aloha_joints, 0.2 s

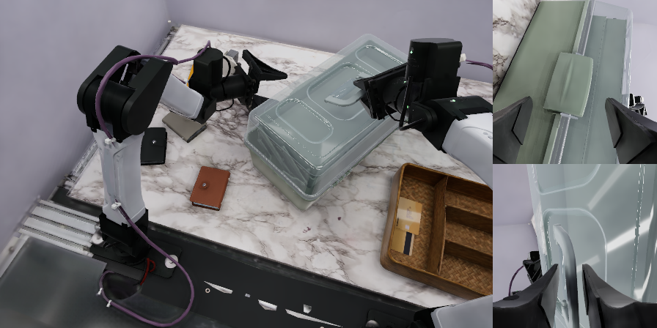R joints 26 90 72 -14 6 72, 422 -86 220, 80 27 -54, -36 -50 -79, 24. L joints -8 115 55 47 38 -85, 461 111 121, 67 -71 -19, 18 -10 98, 79. Camera -119 0 714, 49 16 -85, 30 -95 -1
[-0.145, 2.004, 0.956, 0.814, 0.661, -1.485, 0.96, 0.446, 1.570, 1.263, -0.253, 0.104, 1.254, 0.30]

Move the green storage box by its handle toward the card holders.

[-0.145, 2.004, 0.956, 0.814, 0.661, -1.483, 0.98, 0.454, 1.553, 1.240, -0.237, 0.053, 1.248, 0.29]
